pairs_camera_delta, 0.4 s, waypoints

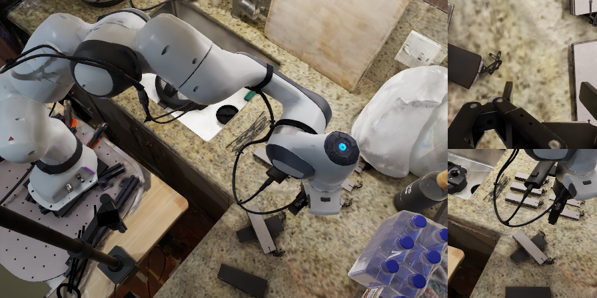R 223 137 979, 0 41 91, 72 -64 28, 72. Camera 1157, 0 -41 -91

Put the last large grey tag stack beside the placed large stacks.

position x=-138 y=+26 z=-32 rotation rx=+0.2 ry=+9.1 rz=+21.5 grip=+8
